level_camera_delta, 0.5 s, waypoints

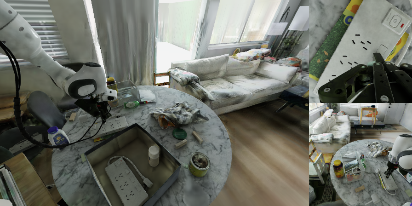R -293 527 544, -9 100 1, -83 -7 55, 0. Camera 597, 1 58 81, 100 -1 0

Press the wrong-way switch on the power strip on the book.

R498511502500501500499
